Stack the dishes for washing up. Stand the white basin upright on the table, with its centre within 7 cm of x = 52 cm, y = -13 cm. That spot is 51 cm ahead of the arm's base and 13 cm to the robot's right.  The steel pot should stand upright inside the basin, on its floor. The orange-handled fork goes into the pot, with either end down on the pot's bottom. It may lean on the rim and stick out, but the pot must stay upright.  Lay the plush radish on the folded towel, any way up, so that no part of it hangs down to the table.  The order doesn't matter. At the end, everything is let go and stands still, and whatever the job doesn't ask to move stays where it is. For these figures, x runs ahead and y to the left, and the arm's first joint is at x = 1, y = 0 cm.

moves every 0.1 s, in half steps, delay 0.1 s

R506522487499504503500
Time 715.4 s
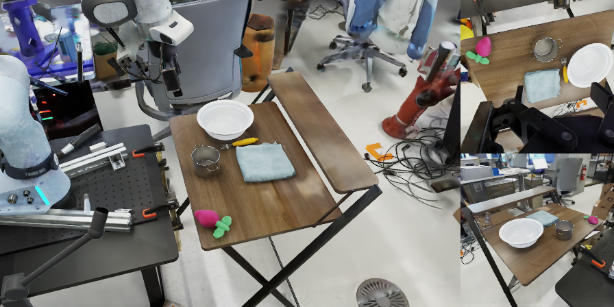C543 R465651475515598515486487598087e343560437

R510546475500510504500
R521588452498520507500
R532622431497528510500
R538646420494532513500
R541656414494534513500
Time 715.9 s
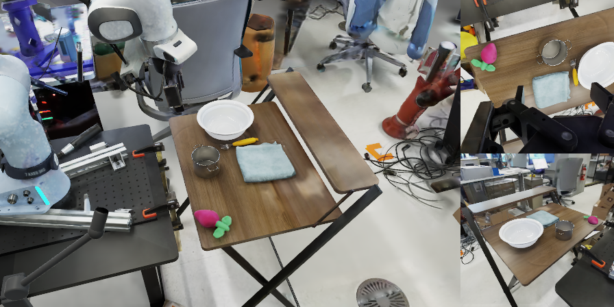C543 R468665467512598513496487599087e352558440

R543658414492536514500
R545658413492536514500
R545658415492536512500
R547656414492536512500
R550656415492536512500
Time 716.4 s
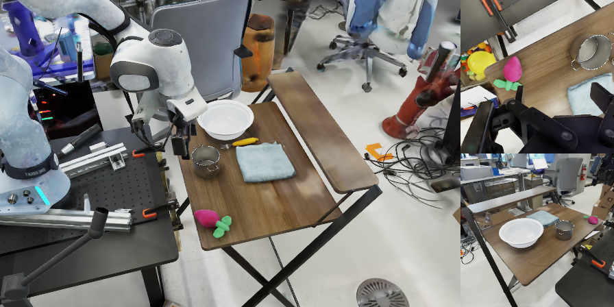C543 R473694452507600507518492598087e377558444

R554656416492538512500
R556648422492536512500
R554642427493534509500
R547612442494526507500
R540584458495520504500
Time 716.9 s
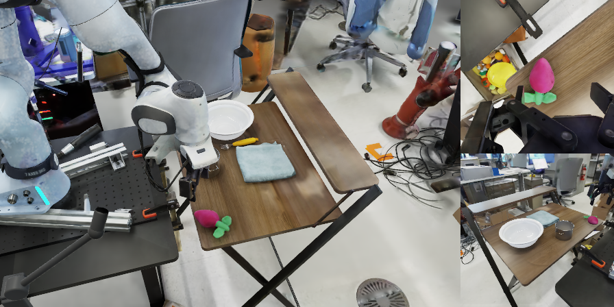C543 R479720438501600501537499593087e403566446

R531548474496514501500
R525520487500510500500
R519504493500508500500
R513496495501506497500
R509496497
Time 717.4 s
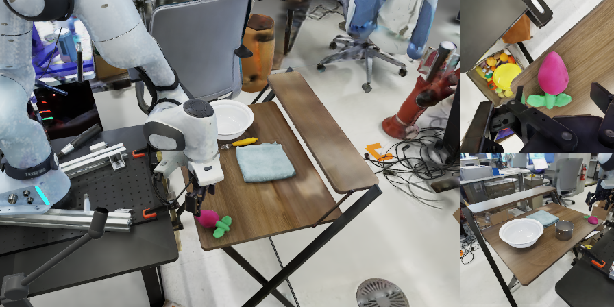C543 R482727435500600499540501592087e413571447

R507498495
R507498495
R506498498
hold
hold
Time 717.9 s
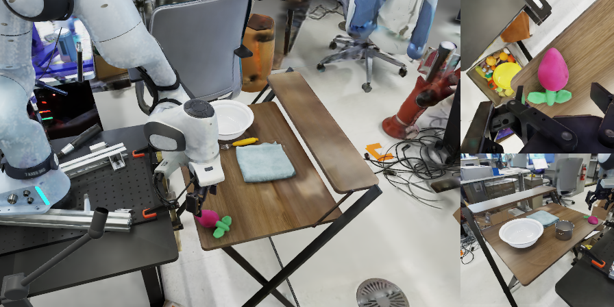C543 R483726434500600500542500591087e413572447

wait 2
R501524504501504502500
R504546505501510502500
R507570506500512500500
R508588505500514500500
R508586504498510501500
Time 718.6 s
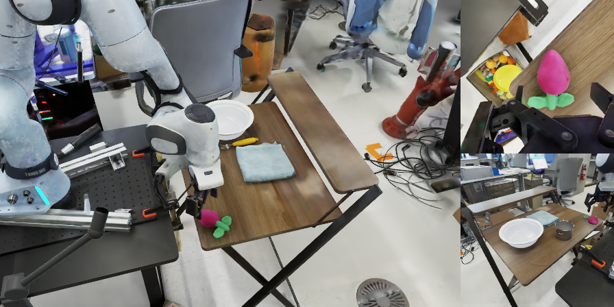C543 R483733435500600500547500588087e417575447

R510578503500506500500
R511562500
R511548500
R510530498
R509516501
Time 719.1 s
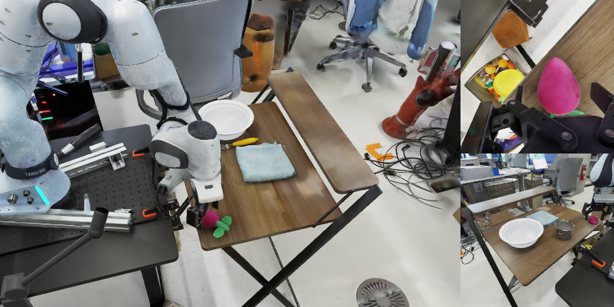C543 R483744435499600500550500586087e425582447

R507506502
R505502502
R503502503499498498460
R503502501500498500460
R501502502500498500460
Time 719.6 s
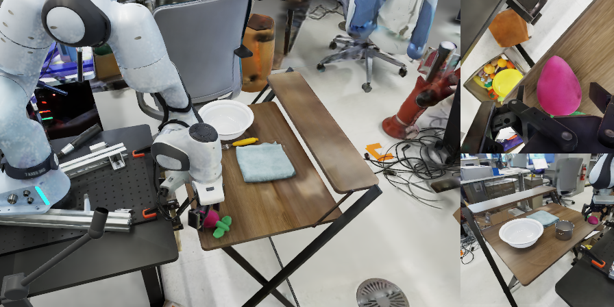C543 R484745435500600500550500586074e426584447

R500502500500500500460
R500502500500500500460
R500502500500500500460
R500480500500498500460
R501460502500498500460
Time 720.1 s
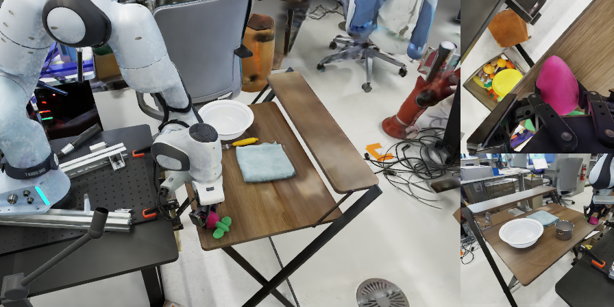C543 R484745435500600500550500586046e426583447

R505430507500498500460
R505404513
R497404516
R489416517
R479442512
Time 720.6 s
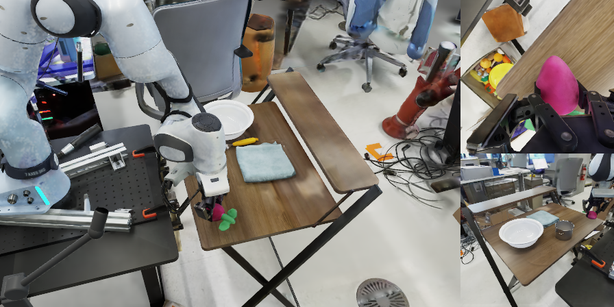C543 R489734437503600501549498587046e422579448

R472466504498502507490
R470480498496502508490
R471486496496502508490
R473486497496500506490
R476486498498500505490
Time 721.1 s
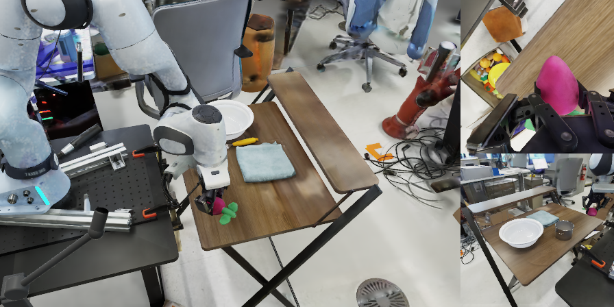C543 R488732438502600501550498587046e418576449

R479484501
R485486501
R492490501
R497496499
hold
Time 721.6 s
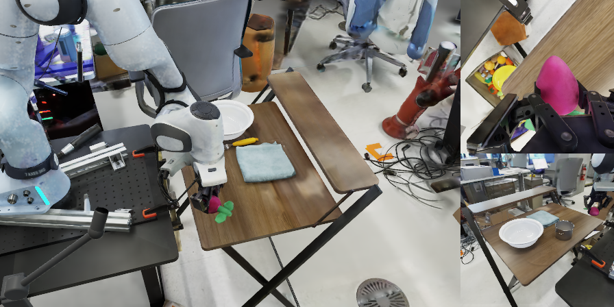C543 R485730438500600500550500587046e417574449

R502504499
R504504499
R504504499
R504504499
R504504499
R504504499
R504504499
R504504499
R504504499
R504504499
R504504500
R504502500
R506502500
R506500500
R504500500
hold
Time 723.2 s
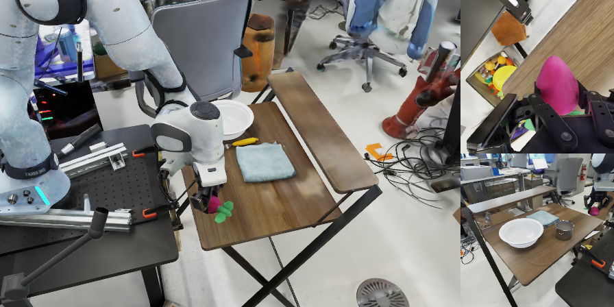C543 R485730438500600500550500587046e417574449

hold
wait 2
R513500523
R527500545
R554498589
R572500625
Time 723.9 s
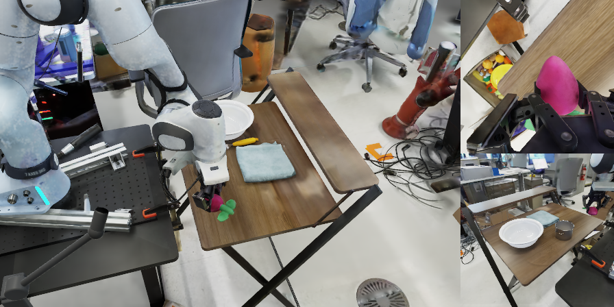C543 R489729442501600500549499587046e418575451

R585500648
R592504656
R594506651
R597508645497504503490
R598508643497504503490
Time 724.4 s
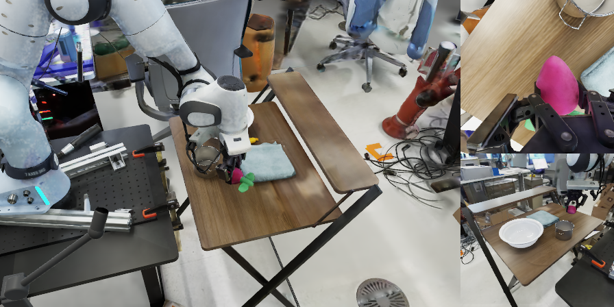C543 R505728470502600501549498587046e422581462

R598508643497504503490
R596512637
R592514632
R574528601
R555538573
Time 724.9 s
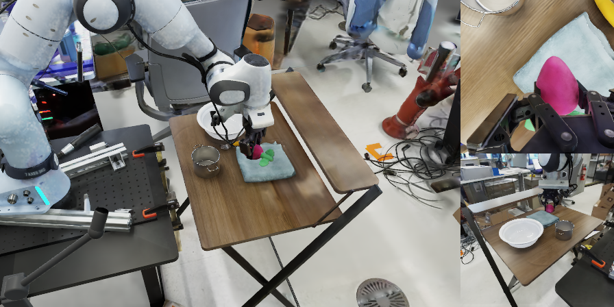C543 R521728496501600501549498587046e428592472

R534552539
R517558517
R507554508
R505546507
R507528506
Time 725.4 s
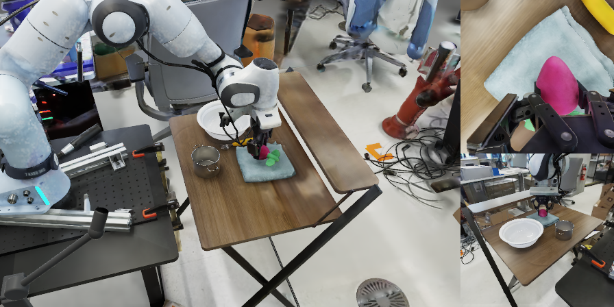C543 R524737500500600500549500587046e432601475

R507514508
R507504508
R505500507
R502500506
R500502504
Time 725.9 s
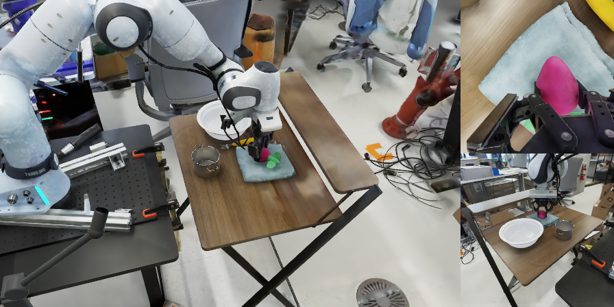C543 R525739500500600500550500587046e433604476

R497502503
hold
hold
hold
hold
R499500498500500500533
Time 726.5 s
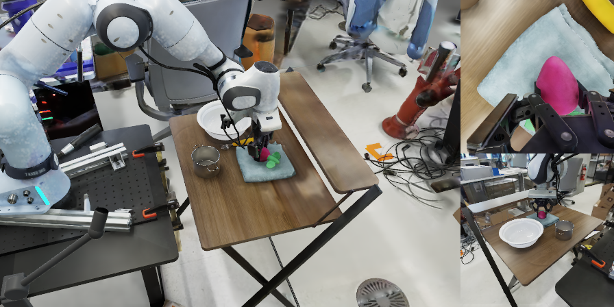C543 R525739501500600500550500586046e433604476

R499498498500500500533
R499498498500500500533
R500498500500498500525
R500472500500498500516
R500446500500498500506
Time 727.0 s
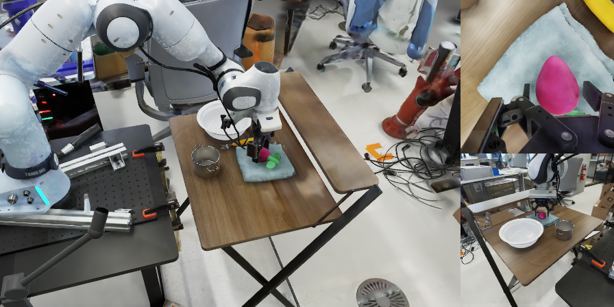C543 R525739501500600500550500587078e432602476

R488410509497490499500
R472378517497482497500
R441382537490460491468
R411396554484440487468
R379430577479428484470
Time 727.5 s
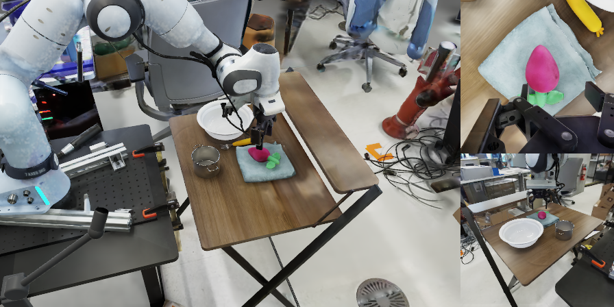C543 R525723506506600497537501593065e427595477

R361456590477422483481
R355476592474418482491
R357486587472416481500
R364488582468418482500
R372486580466420483500
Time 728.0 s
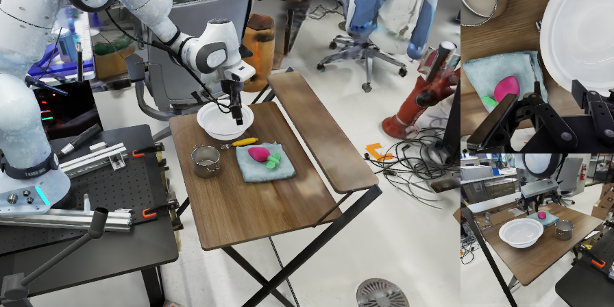C543 R502719528522597487486517598046e412584486

R377484582465422485500
R380482585463424486500
R381486587459426487500
R382490584453428490500
R394500576452434490500
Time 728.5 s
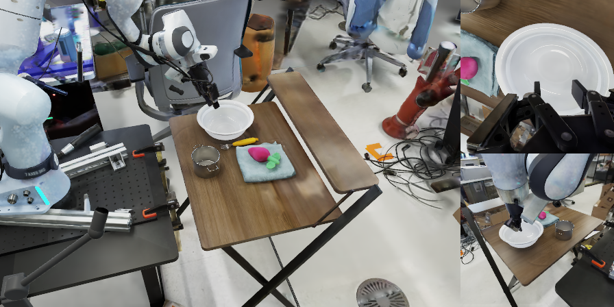C543 R479719548539590479444541572046e398583496

R410510568452440492500
R442516549462452495500
R468518533469464497500
R493512515478478498500
R505504502485488499500
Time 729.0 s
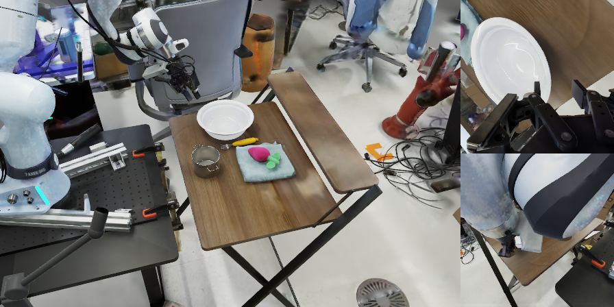C543 R465721559549583474429556544046e389585503

R508498499491492499500
R506494498494494500500
R503494497494496500500
R503494497494496500500
R503494497
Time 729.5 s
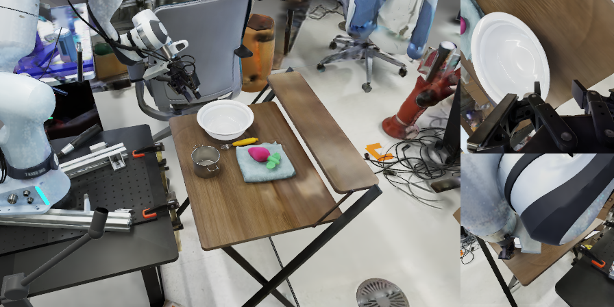C543 R466722559550582473429557541046e389586504

R501496497
hold
hold
hold
R496502500
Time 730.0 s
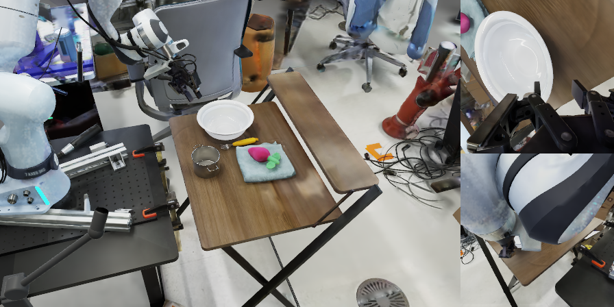C543 R466721559551582472428558539046e389586504

R496502500
R497502499
R497502499
hold
hold
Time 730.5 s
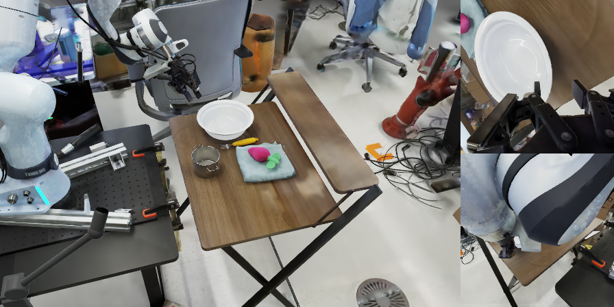C543 R466721559551582472428558539046e389586504

hold
R512516491
R524532485
R537550480
R548564480
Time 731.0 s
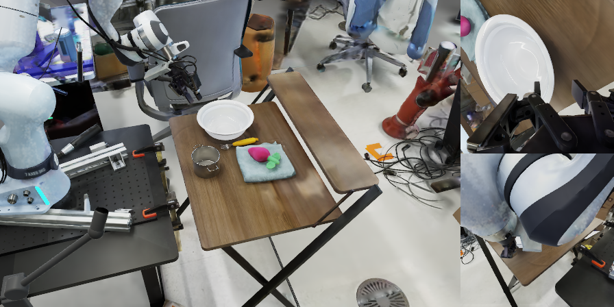C543 R468723556550581470429559539046e390588505

R547564489
R545560494505498502500
R539548501506496500500
R534540505506496500500
R524526508506494500500
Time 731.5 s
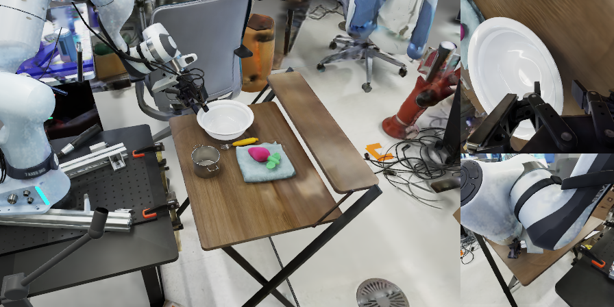C543 R474733552549581469429558540046e393593508

R517516511506494500500
R511510513506494500500
R511506513506496500500
R510504511506496500460
R510506509504496500460
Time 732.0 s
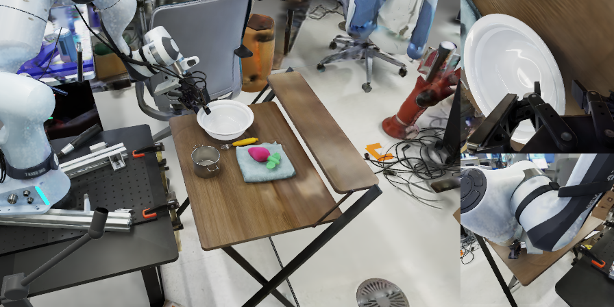C543 R475734552550581470429558540044e394595509

R507506508504496500460
R504506505504498500466
R500506504503500501476
R497504503502502499486
R492504503502502499487
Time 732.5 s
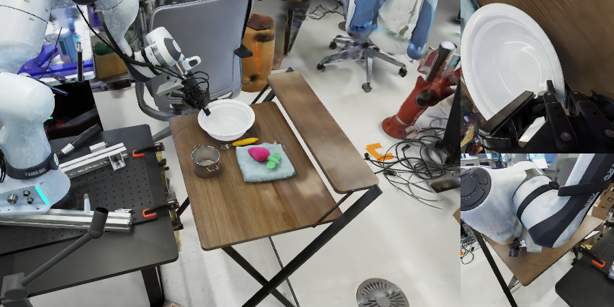C543 R477734553551582472428558539013e395595509

R492504501500502500487
R492472496501502502487
R493440492
R494422483
R493412470
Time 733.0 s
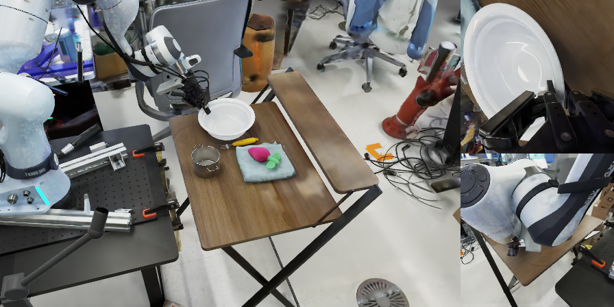C543 R477731555551582474429557540012e395594507

R489428464
R487448464494500502490
R486466467492498503490
R487476471492498501490
R488478474492498501490
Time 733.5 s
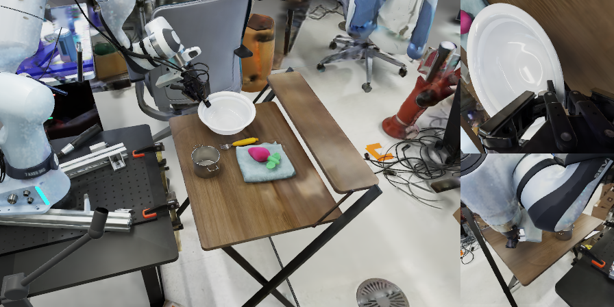C543 R477725553550583475429556542012e394588504

R490476478492498501490
R491476482494500500490
R493480488
R493488494
R497496497
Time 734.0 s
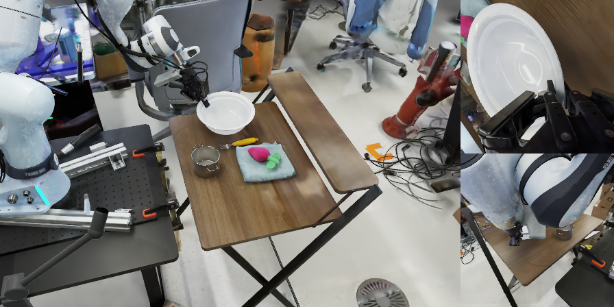C543 R476722550550582472428557540012e394586502

hold
R503504501
R504504500
R505504502
R505504502
R505504502
R505504502
R503504503
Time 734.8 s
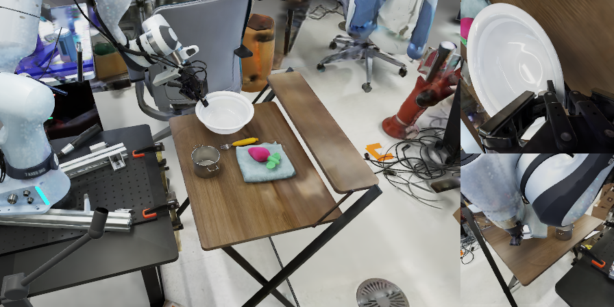C543 R476722550550582472428558539012e393586502

R501504504
R501504504
R502504506
R504502505
R504502505
R502502506
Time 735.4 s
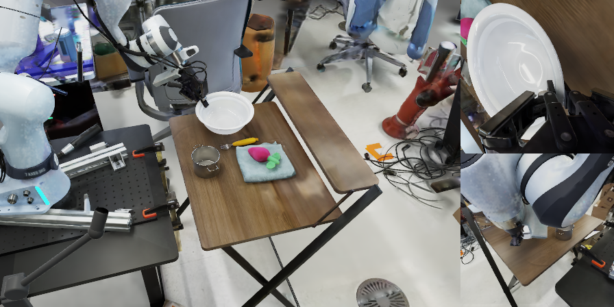C543 R476722550551582472428558539012e393586502

R501502504
hold
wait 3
R500482477
R500462455
R499440406498498501490
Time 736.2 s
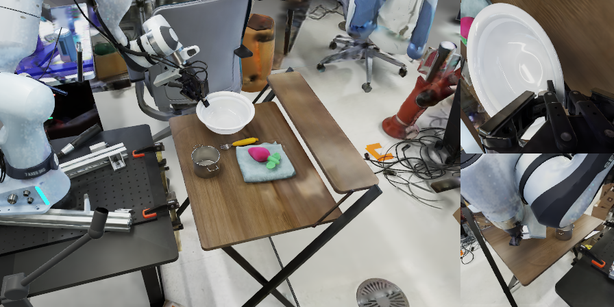C543 R477722549551581471429558540012e393584501

R494422364
R487430328498492501490
R480448307501492502490
R471468300501492504490
R464484300504494505490
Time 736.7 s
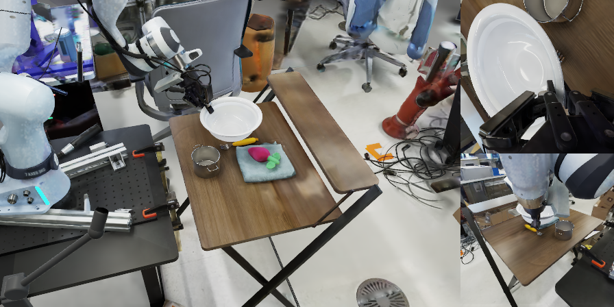C543 R482713521553579468430562536012e392575490

R464490306504494505490
R466492310504494505490
R468492316504494505490
R469492319506494504490
R471492325506494504490
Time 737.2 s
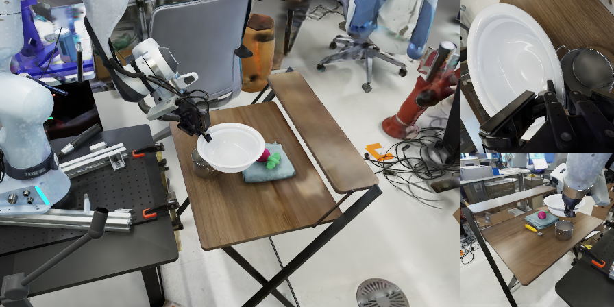C543 R482713483554577467430563533012e394568475

R475494328507496502490
R476516360507496502490
R474538390507496502490
R476576441508496504490
R480608475506496504490
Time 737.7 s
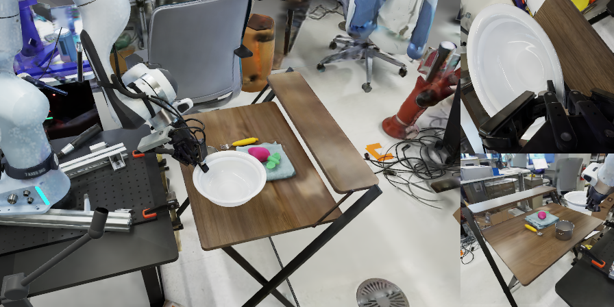C543 R481715455555577468430564532012e399567468

R485614501504496505490
R492610512502496506490
R495588510
R500568506
R501540502
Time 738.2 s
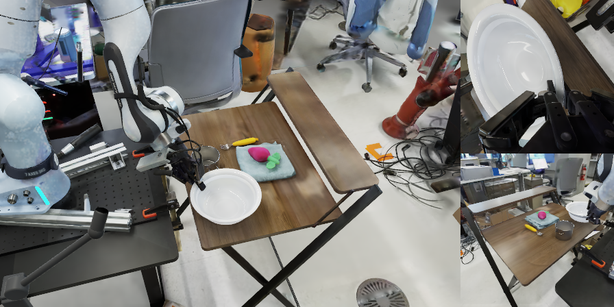C543 R478732455554578469429562532012e409576476

R500522500
R500508500
R496502501
R494504502
R492504503
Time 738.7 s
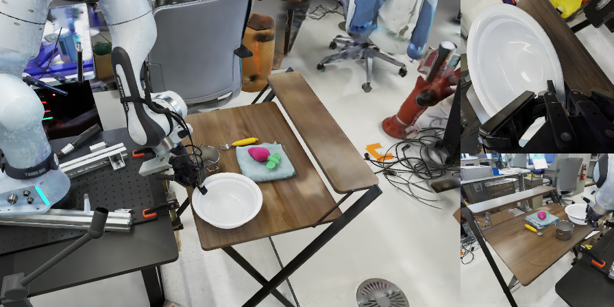C543 R479734455554578469429563532012e412579478

R494502502
R492502503
R491502503
R491502503
R491502503
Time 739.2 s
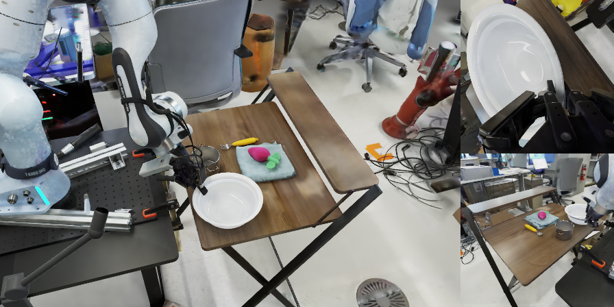C543 R480734454555578470429562532012e412579477

R491502503
R491502503
R491502503503500501531
R491502503503500501531
R491502503503500501530
R494500500501500502521
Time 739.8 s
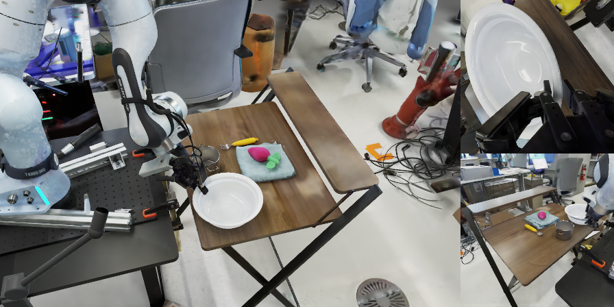C543 R479735455555578470428562532030e412579477

R479476506501500502511
R464452513
R448428538500496511500
R439408561501490519500
R444418578502478533500
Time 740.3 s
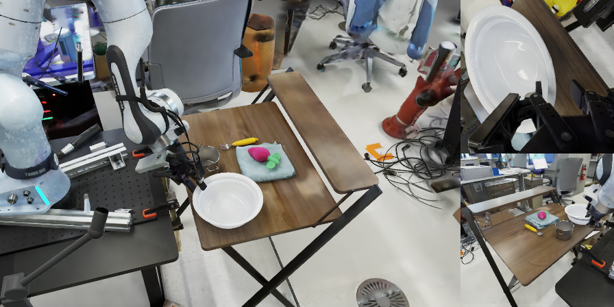C543 R475730458552580470426559531042e408575474

R459438573506476534500
R467460559505476537500
R480474550504476535500
R487482539503480526500
R491486544505478524500
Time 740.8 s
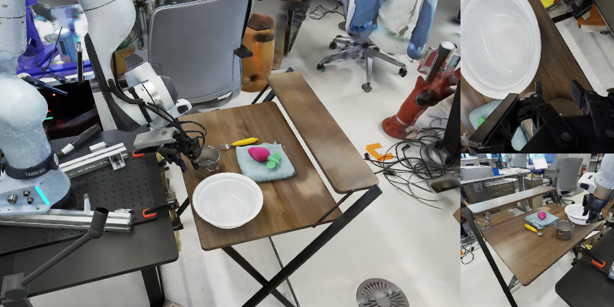C543 R470723470537591479412541522042e400568469

R491486546507478525500
R492484541508478523500
R488478566514466538500
R489476568515464541500
R488474566517464541500e492480439
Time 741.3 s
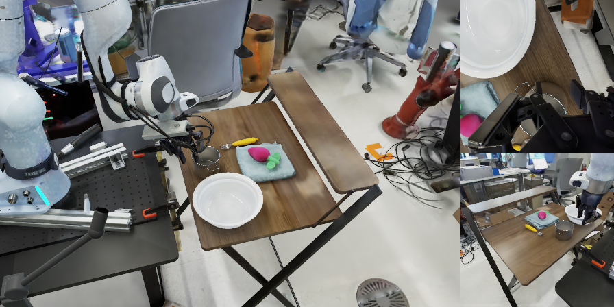C543 R469722479524596486404526513042e400567465

R485472569517458547500e493484447
R482474560517462541500
R485476557516464537500
R491478550516468530500
R497486533510478520500
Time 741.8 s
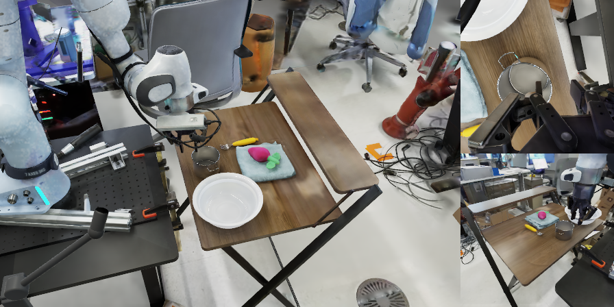C543 R466719489504600497400504496042e400565459

R501492519506488511500
R501496508503494508500
R500498506502498506500
R500498506
R502498506
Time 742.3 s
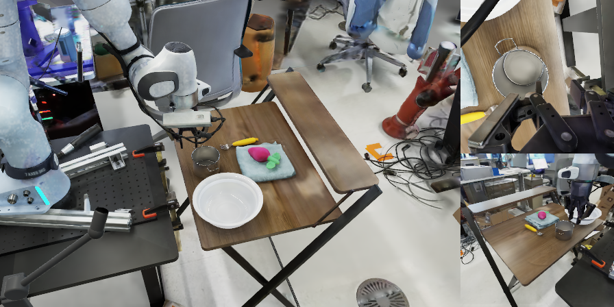C543 R466719491501600499400501491042e400565458

R502498506
R501500504
hold
hold
hold
